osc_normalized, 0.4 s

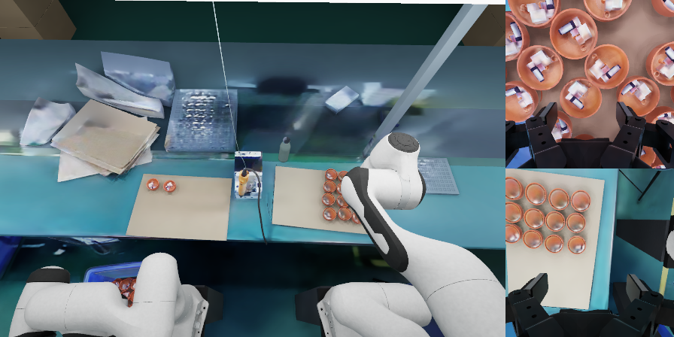R 325 -306 304, -2 2 -100, -100 0 2, 85. L -33 690 -329, -2 -1 -100, -63 -77 2, 66. Camera -13 33 1141, 47 1 -88, 1 -100 0

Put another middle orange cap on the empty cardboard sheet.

[0.000, 0.000, 0.000, 0.000, 0.000, 0.000, -1.00, 0.002, 0.000, -0.070, 0.005, 0.000, 0.001, -0.55]
